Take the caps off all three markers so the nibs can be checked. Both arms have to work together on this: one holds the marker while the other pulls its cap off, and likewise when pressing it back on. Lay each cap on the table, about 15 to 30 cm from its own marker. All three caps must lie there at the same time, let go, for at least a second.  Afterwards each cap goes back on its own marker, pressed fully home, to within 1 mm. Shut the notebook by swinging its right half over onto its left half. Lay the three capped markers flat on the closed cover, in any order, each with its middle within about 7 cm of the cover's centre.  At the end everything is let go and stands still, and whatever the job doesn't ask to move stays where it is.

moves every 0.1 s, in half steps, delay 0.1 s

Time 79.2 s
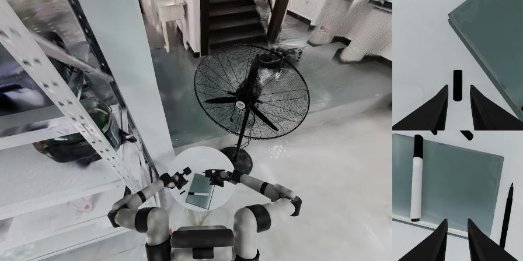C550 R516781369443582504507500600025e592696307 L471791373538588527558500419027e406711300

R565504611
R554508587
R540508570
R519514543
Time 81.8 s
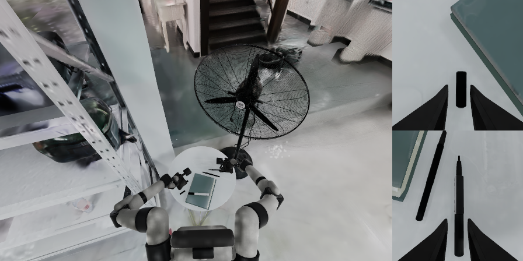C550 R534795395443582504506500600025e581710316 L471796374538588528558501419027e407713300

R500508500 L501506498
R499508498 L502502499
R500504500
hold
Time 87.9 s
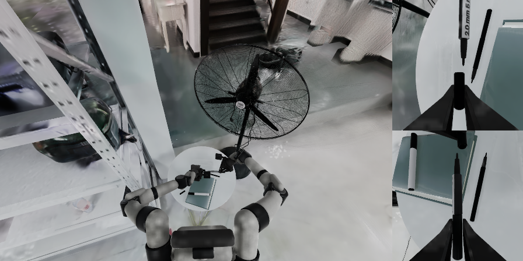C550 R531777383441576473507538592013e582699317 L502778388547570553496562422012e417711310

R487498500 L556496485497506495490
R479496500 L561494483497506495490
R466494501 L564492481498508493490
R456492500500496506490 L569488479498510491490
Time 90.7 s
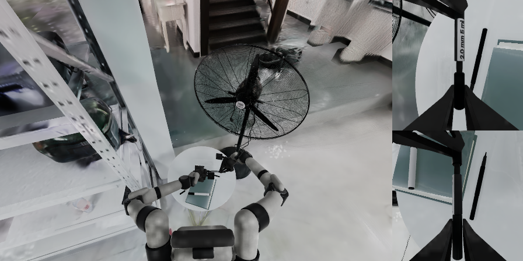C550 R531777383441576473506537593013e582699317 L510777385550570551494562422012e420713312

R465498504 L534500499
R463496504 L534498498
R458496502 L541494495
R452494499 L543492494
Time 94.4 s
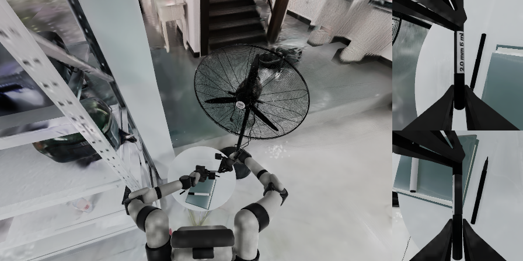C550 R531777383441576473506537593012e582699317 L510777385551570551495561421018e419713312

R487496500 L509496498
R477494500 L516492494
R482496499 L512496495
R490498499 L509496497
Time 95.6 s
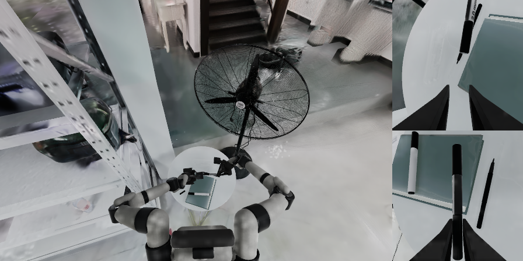C550 R525778376441579483506525597013e588697312 L489777377549573547515546412024e406705301

R418516426530500498490 L404532424452454480500
R431518432528502498490 L410528430455458483500
R450526452522502496490 L430526440465466485500
R463532464515500498490 L445520453474474488500
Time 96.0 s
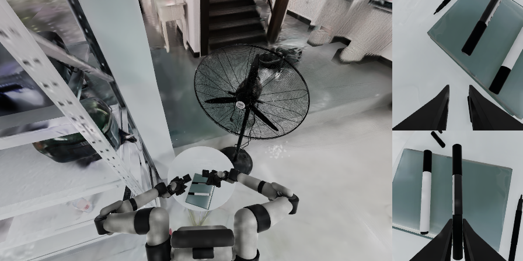C550 R507781362441581499506505600013e590697308 L472783362547581536547511412024e399700291

R486536485509502498490 L469520472486484492500
R489534488 L481524486491490495500
R493528494 L493522494496496499500
R500522500 L496520499
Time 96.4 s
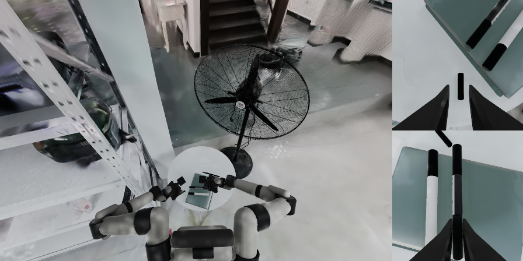C550 R504787359442582504507500600013e590701308 L466787356547582532556500417024e397698287

R500516500 L502514501
R500512500 L502512501
R498510499 L502508501
R500508500 L501506502
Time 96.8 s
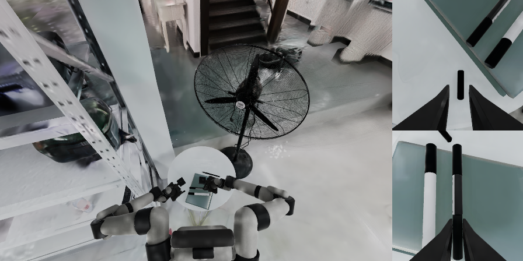C550 R504790359443582504507500600013e589703308 L466790356547582531556499417024e397700287

R500506500 L499504502
R499504502
hold
hold
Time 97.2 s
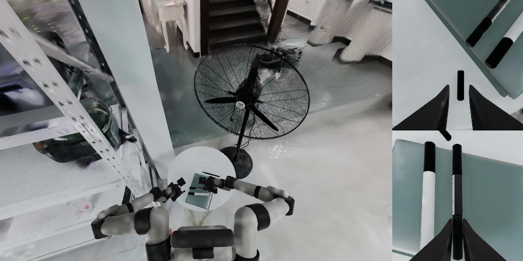C550 R504790359442582504507500600013e589703308 L466791356547582532556499417024e397700287

hold
hold
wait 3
R500500500500500500514
R500500500500500500511
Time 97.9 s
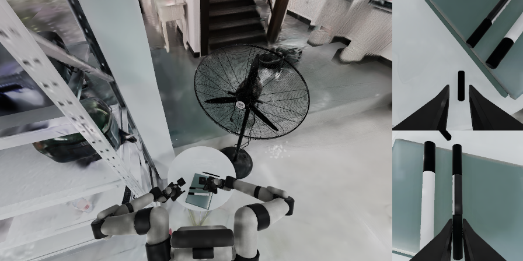C550 R504791359442582504507500600013e589704308 L466791356548582532556500417024e397700287

R500500500500500500509
hold
hold
hold
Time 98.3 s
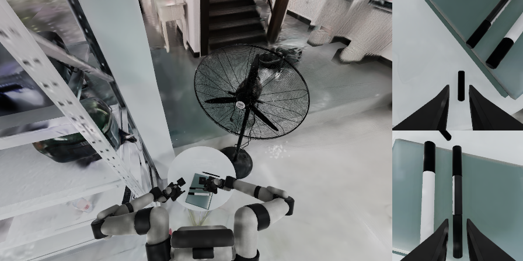C550 R504791359442582504507500600022e589703308 L466791356548582532556500417024e397700287

R500498500
R501496498
R500490500
R500486500
R500478500
R504472501
R510456509
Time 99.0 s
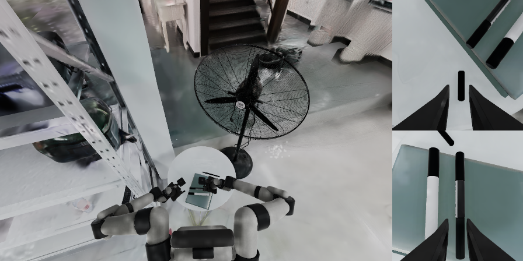C550 R503788358442581504506500600022e589702308 L466791356548582532556500417024e397700287

R513442514501504498500
R538464555501514498500
R560490595501522498500
R573512607499526498500
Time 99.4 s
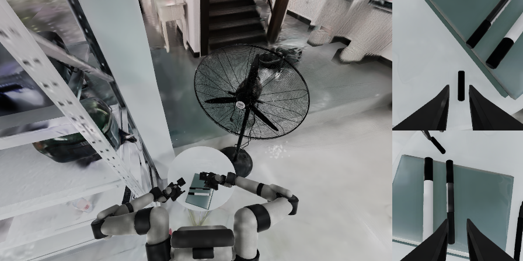C550 R508781365443582508512499599022e591698308 L466791356548582532556500417024e397700287

R558512592498524501500
R533512566497518503500
R526512554498514501500
R512516531498506501500
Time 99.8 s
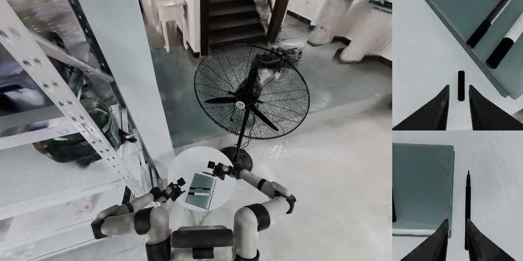C550 R520784383446582517528498596022e589701310 L466791356548582532556500417024e397700287

R506522516499504502500
R499522504
R499518502
R501508504
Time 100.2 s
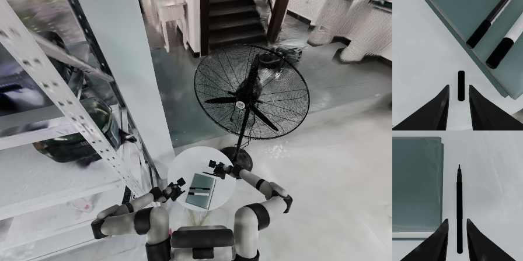C550 R521789386446582517530500595022e587704311 L466791356548582532556500417024e397700287

R498504506
R498502506
R499502504
R501498504
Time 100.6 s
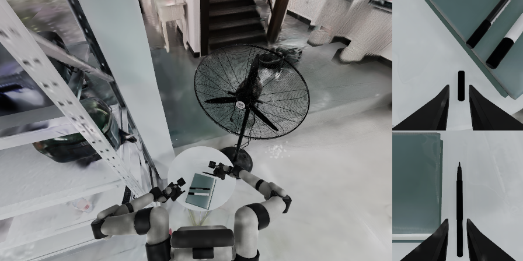C550 R521790386446582517530500595022e587705311 L466791356548582532556500417024e397700287

R500496506
R500496506
R500496506
R501498502
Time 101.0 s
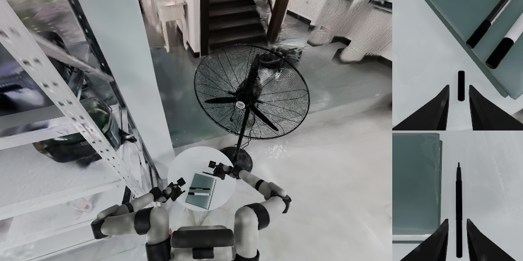C550 R521790386446582518530500595022e587705311 L466791356548582532556500417024e397700287

hold
hold
R500508500 L504506499
R502518501 L509510498
R501526498 L507518498
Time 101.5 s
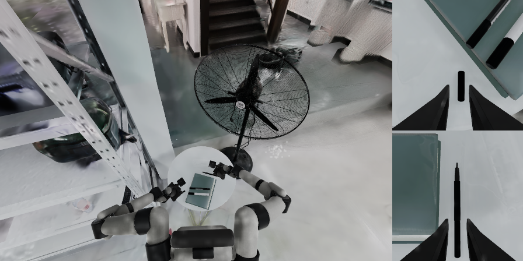C550 R522791387446582518531499595022e586706311 L466791356548582532556500417024e397701288

R499526498 L502524499
R496520499 L498524499
R498514499 L502518501
R498508501 L503510503
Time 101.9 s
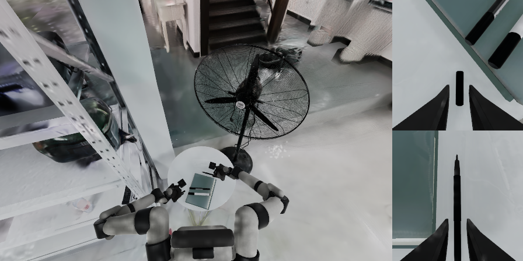C550 R522796386446582518531499595022e585708311 L467796356548582532556500417024e398704288

R498506499 L501508502
L500506500
L501506498
L500506500
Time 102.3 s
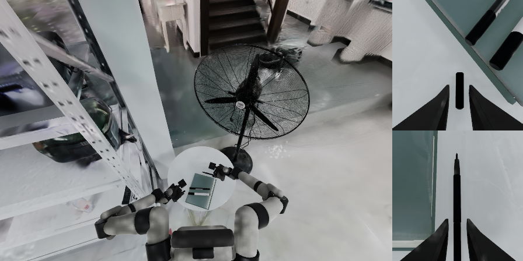C550 R522796386446582518531499595022e585709312 L467796356548582532556500417024e398705288

L500506500
L501506498
L499506498
L499506498
L499506498
L501506498
L498506499
L498506499
L499506498
L499506498
L499506498
L499506498
R500502500500500500478 L498506499498498499476
R500500500500500500478 L499506498498498499476
R505496497500500500490e498500501 L502506494498500499488
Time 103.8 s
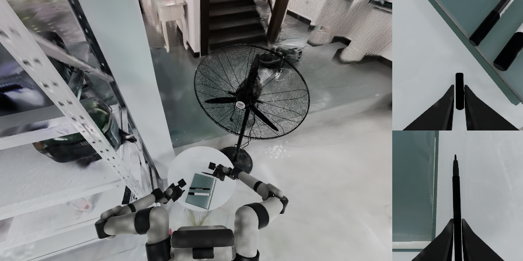C550 R521796386445582518530500595009e585709311 L466796357547582533556501417009e398705288

R507498498498500499492 L502506492498500499492
R506496500500500500492 L502506492498500499492
R506494502501500498492 L502506492498500499492
R506494502 L502504492
R506492502 L502504492
R506488502 L502498492
R504486501 L502494492
R504476501 L502482492
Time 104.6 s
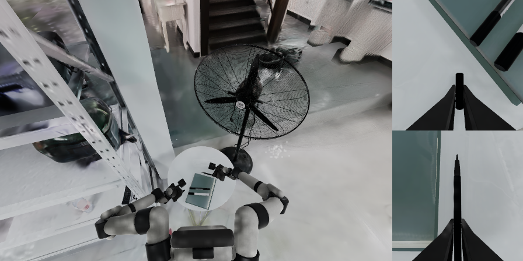C550 R521796386445582517530500595009e586708311 L466796357547582533556501417009e398704288

R503466503 L502472494
R505444497496498501492 L500450506504502501492
R507426492489494501492 L498434514509506505492
R509426469469480506492 L515442536529526508492
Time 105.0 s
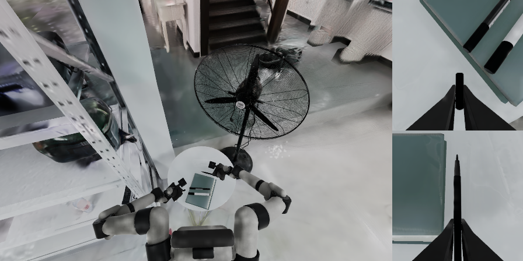C550 R521789384444582514528503596009e587705311 L468790357549581533555501416009e398702288

R511434449452468509492 L528460554544542513492
R509452455454472507492 L541472560552552515492
R500462471465480504492 L549472560552554513492
R479474486482488503492 L548470562550552513492
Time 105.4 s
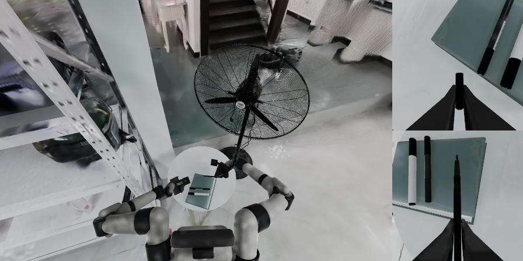C550 R522779373440577476508536593009e586698313 L475781368554572544522538410009e399702291

R475484501496496501492 L541472560549548512492
R484490506 L545478545535534508492
R490492505 L550482529522520504492
R498492508 L545490511510510503492
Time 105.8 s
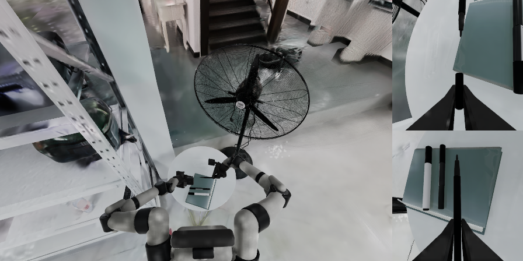C550 R519777372440575472505538592009e584698315 L482778376560565547499559419009e402705295

R500494506 L530494505
R500494506 L512498501
R500494506 L508496500
R500494506 L504496501
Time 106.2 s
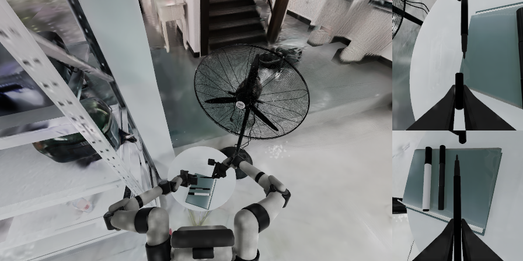C550 R518777373440575472505538592009e584698315 L487778377561564547496561421009e404708297

R501494504
R501496502
hold
hold
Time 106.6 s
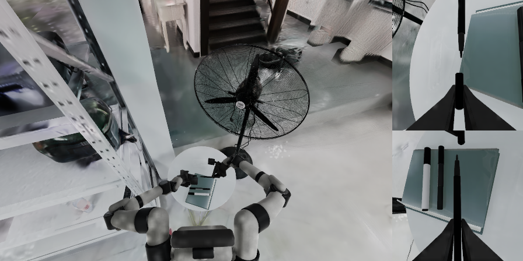C550 R518777373441576473506537593009e584697315 L487778377561564547496561421009e404708297

hold
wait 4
L506498495
L514496489
L515496490
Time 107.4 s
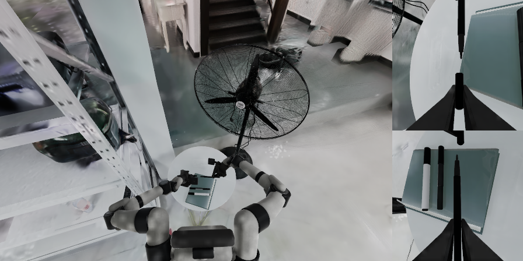C550 R519777373441576473506537593009e584697315 L488777377561564547496561421009e404707297

L513496498
L510498503
L512498501
L511498499
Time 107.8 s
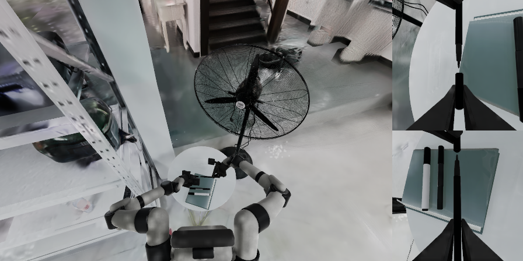C550 R519777373441576473506537593009e584697315 L491777376560565547495561421009e404708298

L511500499
L517500499
L526500497
L530500498
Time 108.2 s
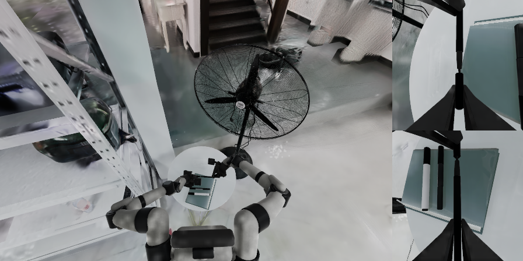C550 R519777373441576473506537593009e584697315 L494777376560565547496561421009e406709299

L532500499
R496500499 L530500498
R490500499 L532500497
R475498499 L535498496
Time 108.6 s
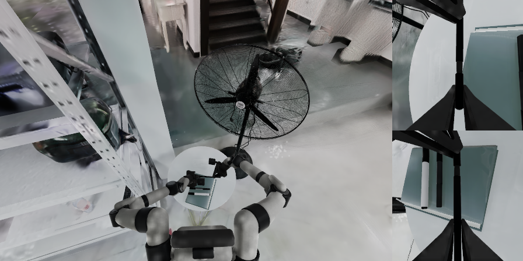C550 R519777373441576473507537592009e584697315 L498777376560565547496561421009e407711300

R473500500 L528498496
R466498501 L530498496
R463496499 L538494492500502494492
R459494496501496504492 L543492490500504494492
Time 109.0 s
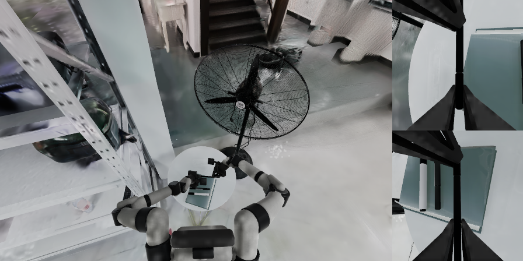C550 R519778374442577474509538592009e584697316 L499778377557566549496562421009e409713301

R456494495500494506492 L545488488500506492492
R458492494500494506492 L544486486498506491492
R459490492500494508492 L544484486499508489492
R471490492500494508492 L532482484499508489492
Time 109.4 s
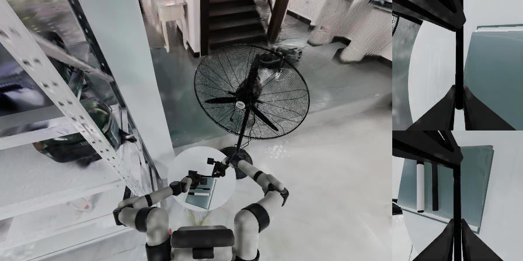C550 R518778375443578475510537592009e583698316 L499779377555567550496562421009e410713302

R484490489500494508492 L519482485499508489492
R499490489502494509492 L504482487499508489492
R513492491500496506492 L491486489498506491492
R516496494 L486492492500502494492
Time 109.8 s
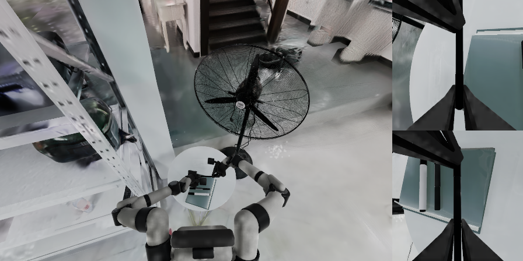C550 R519776374441576474507537593009e584697316 L500777376560565547495562422009e408712301

R516500496 L484496497
R515502498 L485502500
R513504500 L487506500
R513504500 L487506500
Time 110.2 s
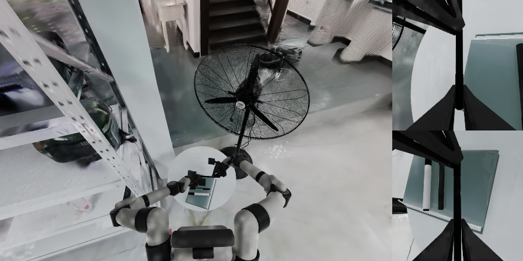C550 R519776373440576473506537593009e585697315 L500776375561563547495562422009e407711300

R513504500 L487506500
R512504501 L487506500
R512504501 L487506500
R510504501 L489504501
R510504501 L491504502
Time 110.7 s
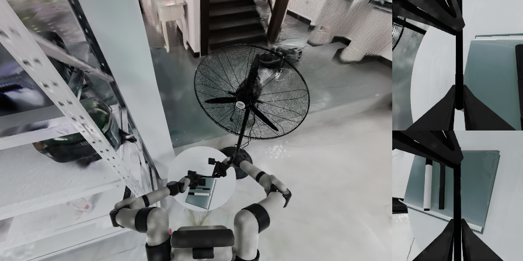C550 R519776373440575473505538593009e585697315 L500776375562563547496562422009e407711300

R510504503 L491504502
R510502503 L491504502
R510502503 L491504502
R510504503 L493504502
R510504503 L493504502
R510502503 L493504502
R510504503 L493504502
R508502502 L493504502
R508502502 L493504502
R508504502 L493504502
R508504502 L493504502499500502532
R508504502 L493504502499500502532
R506502502 L493502502499500502525
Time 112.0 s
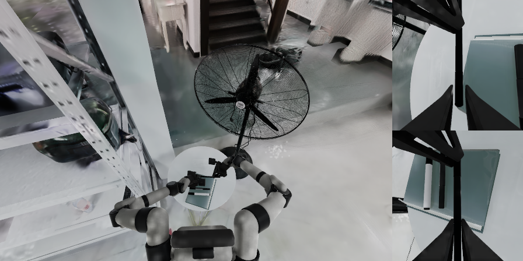C550 R521776373440576473506537593009e585697315 L498776375562563547496562421024e407711300

R487498496 L508494500501502498506
R482496497 L513492500
R487498496 L508494500
R492500498 L506496500
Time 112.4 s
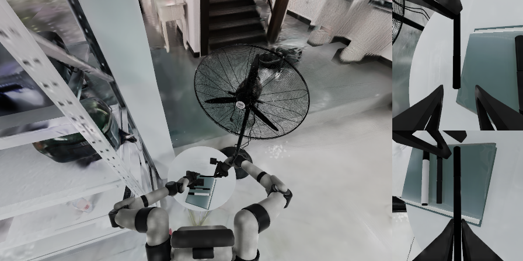C550 R521776374441576474507537593009e585696314 L497777375561564547496562421039e407711299

L492496498
L478494496
R507502496504498499492 L440488491496496501500
R515504492508500500492 L406484485493490504500
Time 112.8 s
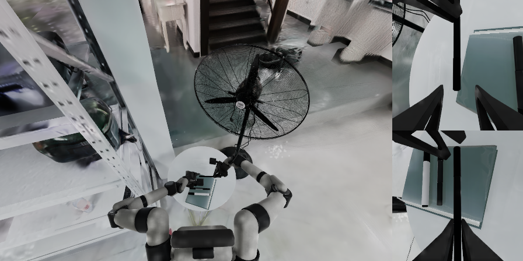C550 R521776374441576474506537593009e586696314 L495776374562564546496561421039e405709298

R482516478528500498492 L412478459474472509500
R450532464545500497492 L430478433455454512500
R430538454542496500492 L455474420449452510500
R442538464535498500492 L459478425453454509500
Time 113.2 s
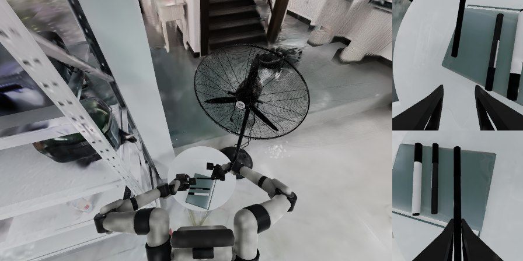C550 R514779370442581492506515599009e589696310 L481772365549577542513541410039e399697292

R473540484524502497492 L459484448466464509500
R485538487511500499492 L471488462477474508500
R495530496 L478490481488482507500e505468506
R497524497 L487492488493490504500e507468506
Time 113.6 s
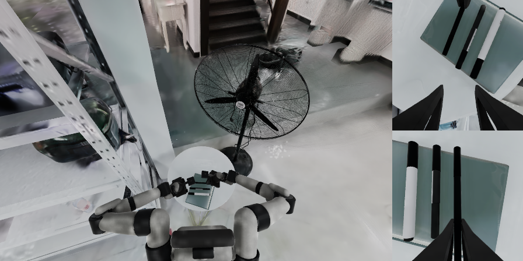C550 R508787367443582504507500600009e589701309 L475769353536588531534519408039e398691291

R499520498 L490494499497494503500
R499516498 L492494506
R499512498 L496500501
R499508498 L495500503
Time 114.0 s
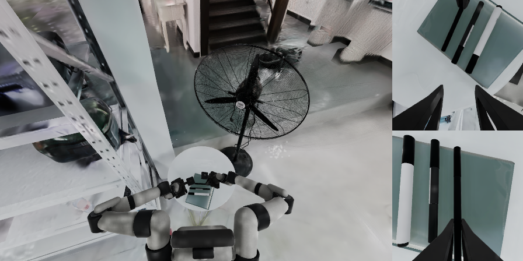C550 R508789366443582504507500600009e588703309 L474769352535589530536517408039e399687291

R501506498 L495500503e505482506
R501504498 L496500501e505482506
R501504498 L499496504
R501504498 L503496505
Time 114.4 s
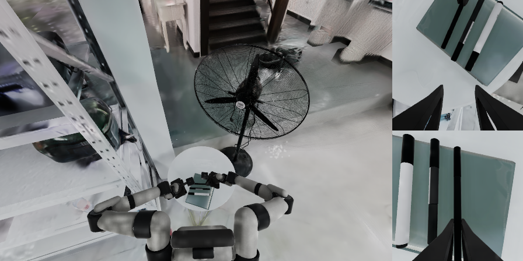C550 R508790366443582504507500600009e588703309 L473769352533589530536517408039e399686291

hold
L501504498
hold
hold
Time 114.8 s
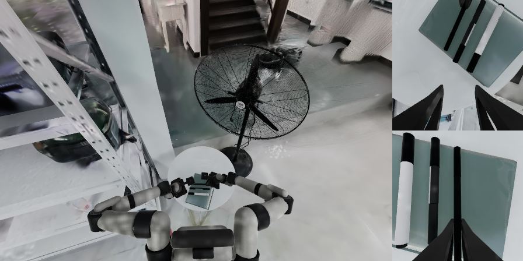C550 R508790366443582504507500600009e588703309 L474769352534589530536518408039e399686292

hold
hold
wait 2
R500500500502500501514
R500500500502500501514
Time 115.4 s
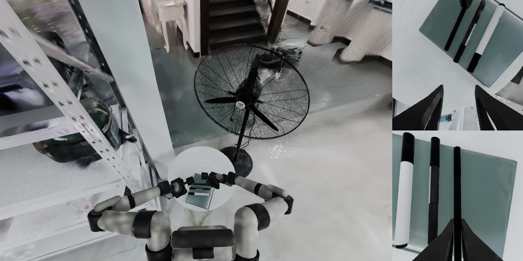C550 R508790366443582504507500600010e588703309 L473769352534589531536518408039e399685292

R501500498500500500512
hold
hold
hold
